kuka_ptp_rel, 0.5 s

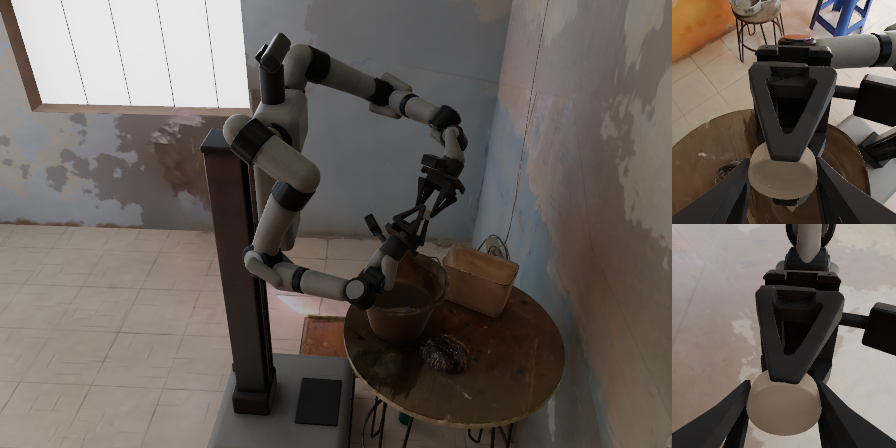R joints 31 7 28 -129 -42 -69 -3, 409 -176 405, 58 61 54, -33 -44 84, 40. L joints -60 17 -53 -96 23 22 -77, 415 -172 412, -46 -60 -66, -80 60 0, 40. Torso joints 709. Base. Camera 304 -1325 1150, -7 82 -56, 100 9 0

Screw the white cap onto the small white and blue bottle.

R: PTP_REL {A1 0.00, A2 0.41, A3 0.29, A4 0.44, A5 0.19, A6 -0.46, A7 0.16}
R: GRIP(36.7)
L: PTP_REL {A1 -0.05, A2 0.00, A3 0.00, A4 0.14, A5 -1.06, A6 -1.16, A7 -1.15}
L: GRIP(59.0)
